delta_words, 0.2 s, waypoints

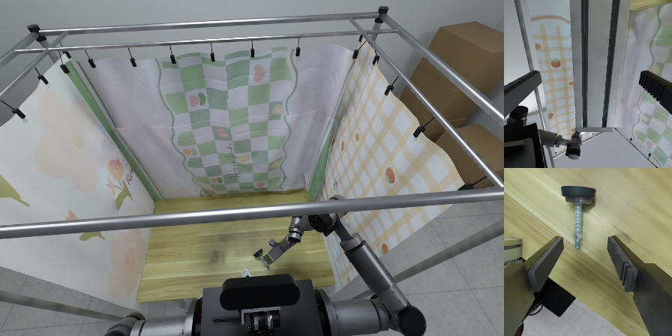R 76 1156 365, -22 97 11, 75 10 66, 41. L -83 1091 180, 82 1 58, -58 1 82, 92. Camera 1294, -2 79 62, 100 2 0

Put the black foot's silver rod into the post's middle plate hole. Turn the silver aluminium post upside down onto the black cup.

R left 13 down 22 near 4 tipnear 2 cw 2 tipleft 2 close 1 L right 0
